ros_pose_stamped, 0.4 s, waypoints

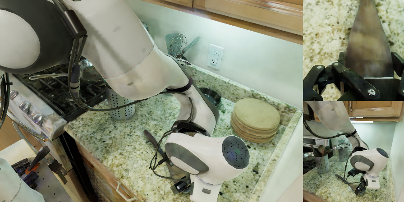R 421 -316 10, 10 33 -94, 96 -27 0, 76. Camera 77 -473 706, 55 50 -67, 67 -74 0
pose: {position: {x: 0.4213, y: -0.3164, z: 0.0100}, orientation: {x: -0.785, y: -0.595, z: -0.139, w: 0.103}}
gripper: {position: 0.0755}

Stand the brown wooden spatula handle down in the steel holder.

pose: {position: {x: 0.4211, y: -0.3163, z: 0.0128}, orientation: {x: -0.785, y: -0.595, z: -0.139, w: 0.104}}
gripper: {position: 0.0317}
